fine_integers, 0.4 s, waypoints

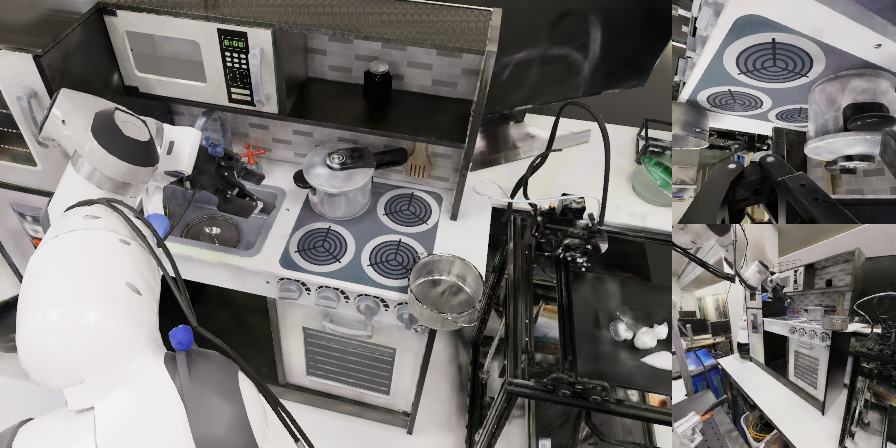R 710 183 636, 36 -67 -64, 88 47 1, 68. Camera 51 -51 1294, 68 12 -73, 17 -99 0
70956,18269,63617,12063,19976,-5514,6796

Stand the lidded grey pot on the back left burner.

70899,18245,63660,12091,19961,-5591,6789
